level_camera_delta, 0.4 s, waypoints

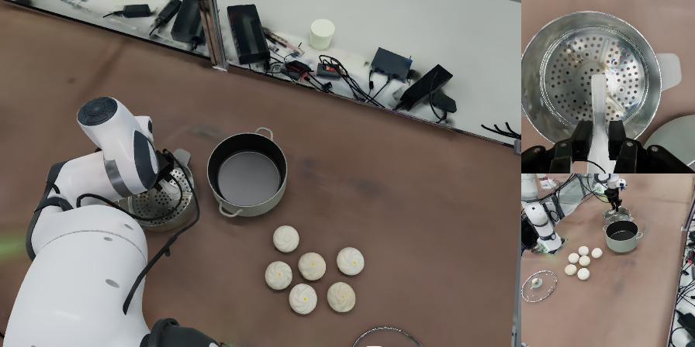R -292 791 284, -1 100 0, 64 1 77, 18. Camera 953, -1 93 36, 100 1 0

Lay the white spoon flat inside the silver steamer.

R457574515500504499483
